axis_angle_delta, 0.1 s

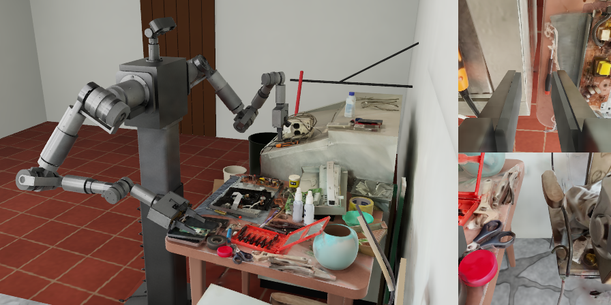R 370 -429 149, 93 -1 -37, -1 -100 1, 80. L 458 408 224, 3 1 -100, -2 -100 -1, 16. Camera 938 -1680 917, -32 88 -34, 94 34 0

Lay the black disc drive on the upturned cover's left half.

right position: 0.0 0.0 0.0
left position: -0.1 -1.4 -1.0; rotation: -0.37 0.89 -0.26 0.5; gripper: 1.5
